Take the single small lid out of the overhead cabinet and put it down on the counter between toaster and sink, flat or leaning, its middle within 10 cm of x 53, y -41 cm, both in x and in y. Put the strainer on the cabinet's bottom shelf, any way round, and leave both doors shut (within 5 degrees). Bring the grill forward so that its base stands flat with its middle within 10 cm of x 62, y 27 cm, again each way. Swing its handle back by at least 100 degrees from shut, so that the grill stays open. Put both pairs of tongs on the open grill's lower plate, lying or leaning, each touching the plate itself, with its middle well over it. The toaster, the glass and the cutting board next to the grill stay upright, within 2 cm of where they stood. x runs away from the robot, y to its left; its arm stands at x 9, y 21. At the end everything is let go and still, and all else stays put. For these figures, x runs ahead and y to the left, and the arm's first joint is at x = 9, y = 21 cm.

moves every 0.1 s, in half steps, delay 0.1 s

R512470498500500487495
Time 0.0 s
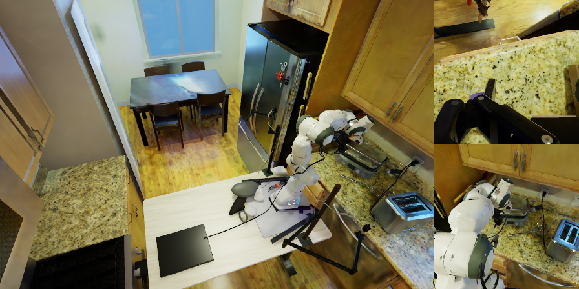C543 R721793556468593519493478597084e638696492

R524442496500500475495
R543390491498500454488
R552350486497500437493
R557322482495502427485
R558310479495504421492
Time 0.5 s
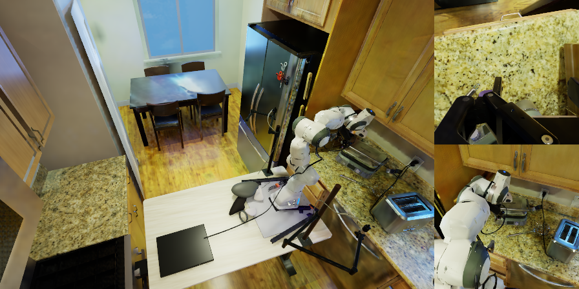C543 R731774556492598518485481597071e630697489

R560312477497504420483
R563316473497504420488
R570326475497504425484
R577332477495506427490
R592346484496506434487
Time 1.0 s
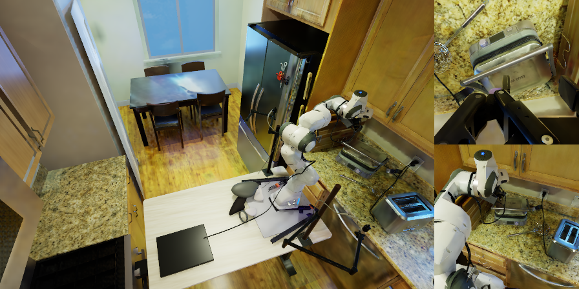C543 R743738554541589518477491597048e614701486

R605358490497506437494
R621380500498508448492
R634396506499508456500
R645422514499508466500
R654442522500508477500
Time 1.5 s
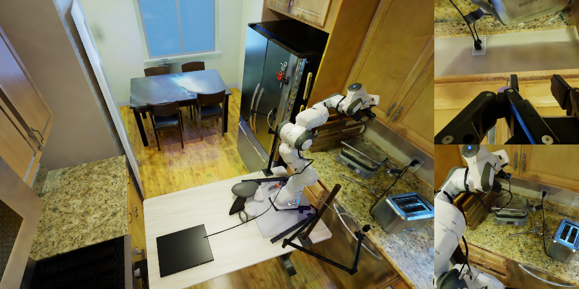C543 R763714554570569517478499598039e616701490

R644464523501506485500
R631478523501506491500
R607486519501504496500
R586488516
R557488512
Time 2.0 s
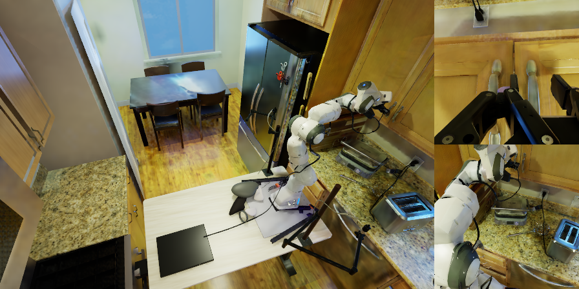C543 R785710558574565516480500598039e631696496

R536490504
R520492502
R510494499
R507494495499504498461
R507496495499504498461
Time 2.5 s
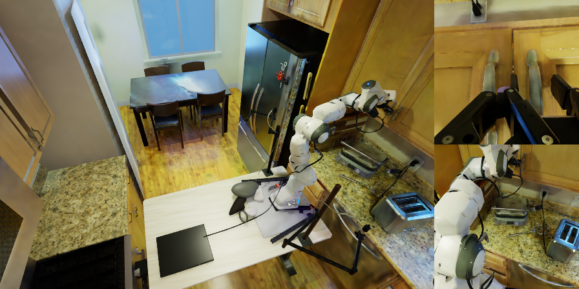C543 R788709559575565516480500598032e635696497

R507500495499504498463
R505502496500502500472
R505502496500502500481
R506502492500502500485
R506502492500502500485
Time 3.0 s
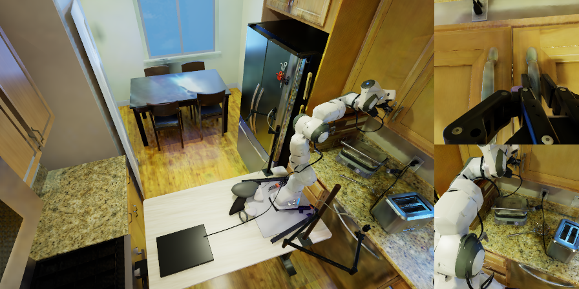C543 R788709559575564515481500598015e634696498

R506502492500502500485
R506502492
R506502492
R506502492
R506502492
R506502492
R506502492
R506502492
R506502492
R506502492
R506502492
R506502492
R506502492
R506502492
R506502492
R506502492
R506502492
R506502492
R481504488
R456506484500504500490
R422506479499506503490
R391508475499508503490
R358508476499510503490
R335508478497510503490
R321508487497510503490
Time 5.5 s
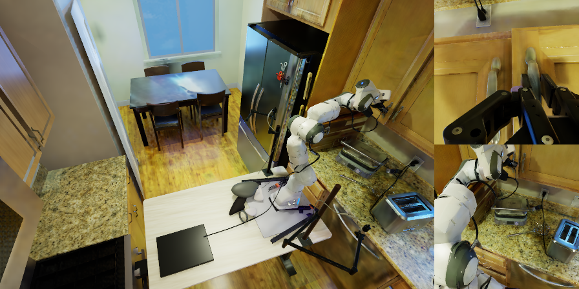C543 R776709557575565511486499599015e624698497

R318508495499508503490
R319508505501506502490
R323508514501504502490
R326508524503504503490
R329508533503504503490
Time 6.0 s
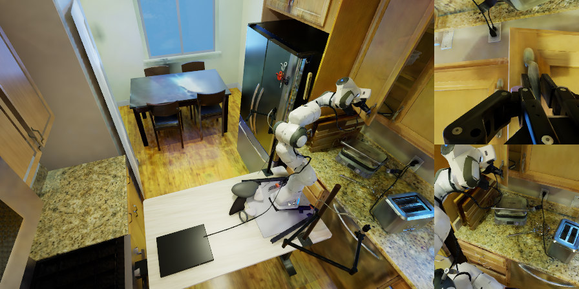C543 R748709557575566503494502600015e604706494

R334508542503504503490
R339508549503502503490
R344508557504502505490
R351508564504500505490
R355508571505502507490
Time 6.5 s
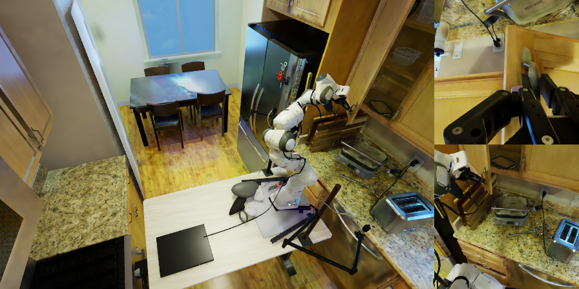C543 R721709565576565498501502600014e591715493

R360508577505502509490
R364508584505502509490
R369508591504502511490
R377508597504502511490
R382508599502504512490
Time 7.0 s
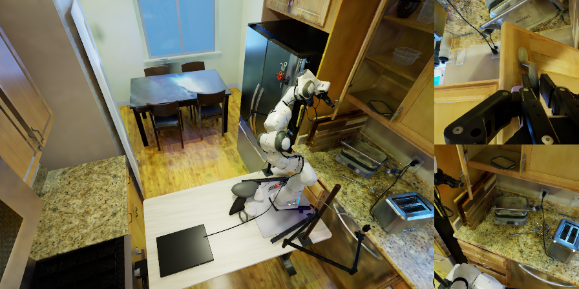C543 R698709580576565495506501600013e586719496

R393508600502506512490
R402508601503506514490
R416508587503504514490
R431508573501502515490
R451508547501500515490
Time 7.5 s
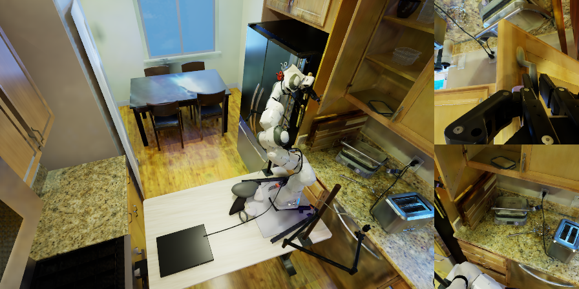C543 R682709597576565491511500599012e587720504

R467506527501498515490
R479508512503496514515
R483508506503496514515
R484508503502496512515
R484504502501496510508
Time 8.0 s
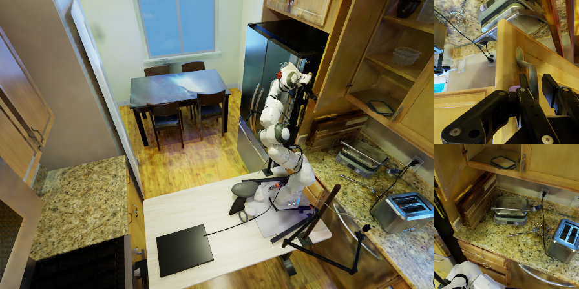C543 R680710600574567491512500599027e589719508

R484500502501496508500
R487498498
R492498496
R496498495
R501498496
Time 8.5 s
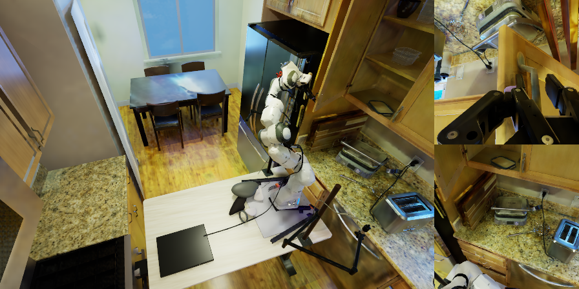C543 R678710600571570492511499599027e590718508

R501500496
R501500496
hold
hold
hold
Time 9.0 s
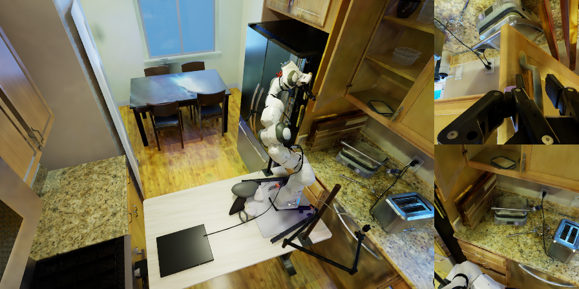C543 R678710600571570493510500599027e590718507

hold
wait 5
R475492494
R447484489
R429474472501498497500
R420466460505496496500
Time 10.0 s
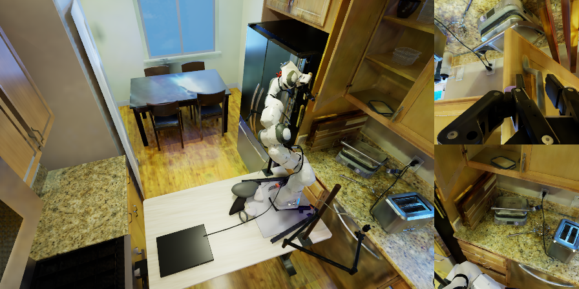C543 R674709598571570493509501600027e588719503

R452462426511490494500
R484466395517482494500
R534474375524480496500
R571482371533480497500
R618492401545492501500
